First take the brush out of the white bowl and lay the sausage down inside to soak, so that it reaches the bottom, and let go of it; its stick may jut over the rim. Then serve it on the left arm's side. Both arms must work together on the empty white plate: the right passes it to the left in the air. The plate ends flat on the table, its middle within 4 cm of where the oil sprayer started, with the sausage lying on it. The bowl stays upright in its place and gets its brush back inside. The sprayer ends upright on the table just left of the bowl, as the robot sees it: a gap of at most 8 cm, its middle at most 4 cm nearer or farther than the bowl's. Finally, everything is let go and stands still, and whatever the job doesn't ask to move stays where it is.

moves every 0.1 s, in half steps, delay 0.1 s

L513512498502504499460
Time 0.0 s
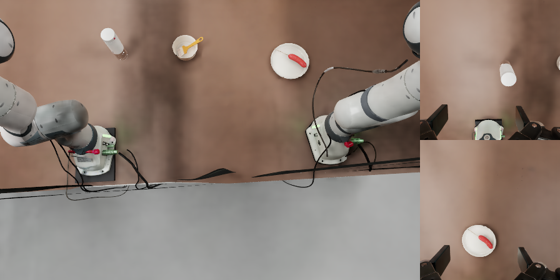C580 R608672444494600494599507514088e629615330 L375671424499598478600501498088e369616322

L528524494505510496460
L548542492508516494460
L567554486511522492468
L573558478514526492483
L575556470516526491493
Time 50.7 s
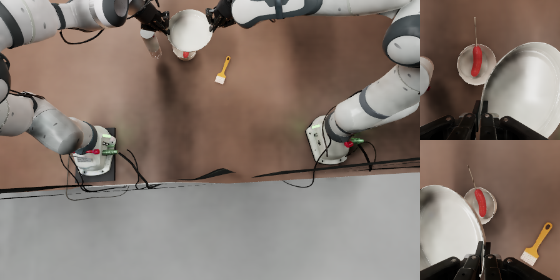C580 R501726400457590498590543505005e613618333 L458726397543590502590457505005e375612305

hold
hold
R503502500499500498514
R503502500499500498511
R503502500499500498511
hold
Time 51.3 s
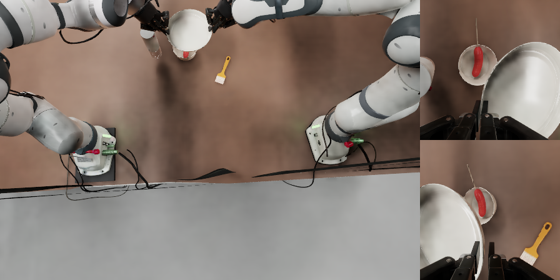C580 R501726399457590497590543505015e613618333 L457726397542591503590458506005e375612305

L504498492
L506498491
L506498491
L507498492
R497496502 L505498494
R496496501 L504498495
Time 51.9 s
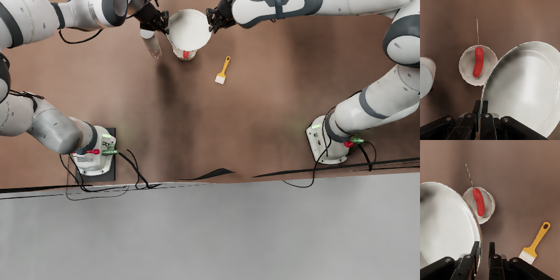C580 R502726399458590497590543505015e613618333 L457726397542591503590458506005e375612305

R496496501 L502500496
R500484500
R506472501
R516456501
R523444501
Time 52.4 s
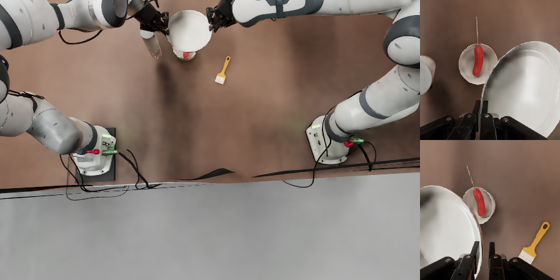C580 R502725400458591497591542505015e614618332 L457726396542591502590458505005e375612305

R524444499
R520448497
R512466496 L484500505
R505484494 L465498506
R499496496496500505500 L437498509502502499496
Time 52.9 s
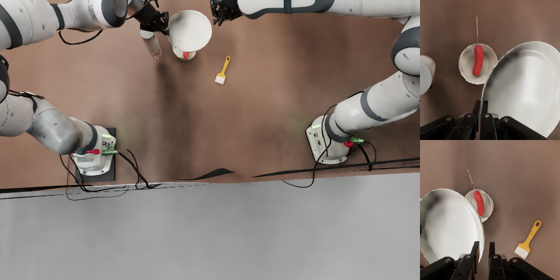C580 R506716400459591499591541505015e616615326 L457726397542591502590458506005e374612305

R499502496496498505500 L414496508502506499496
R498504497496498505500 L400494506500506497496
R498504497498500507500 L396492504500506497496
R498504497 L398492503500506497496
R499504498 L400492502500506500496
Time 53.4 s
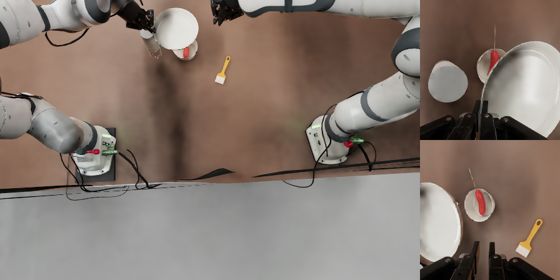C580 R506715400458591497591542505015e616615325 L442726399543590503590457505005e370612302

L401494501500508500496
L401494503500508500496
L396496504501508502496
L395496505501508504496
L394496504501508504496
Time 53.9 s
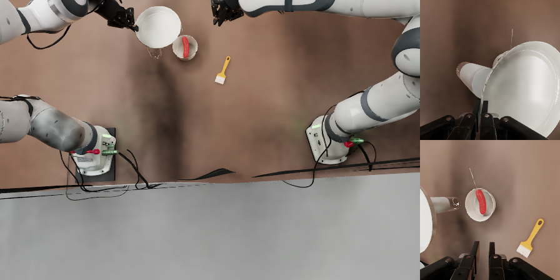C580 R506716400457590497590543505015e616615325 L425725400545589501589455503005e365612297

L394496504501508504496
L394496504501508504496
L392496505501508504496
L392496505501508504496
L392496505501508504496
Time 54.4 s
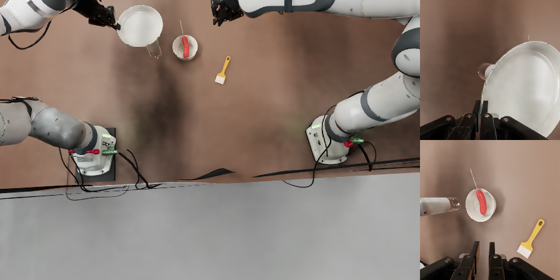C580 R506716400457590498590543505015e616615325 L407725402546589500589454502005e362612295

L392494508501508504496
L393492509501508504496
L391490513501508504496
L392490515501508504496
L390502516499510506496
